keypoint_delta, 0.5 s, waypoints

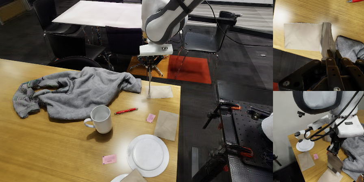R 64 502 627, 2 100 -1, -100 2 -8, 9. Camera 696, -1 73 68, 100 1 0

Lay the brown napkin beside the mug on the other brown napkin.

R630627527487500498504499502
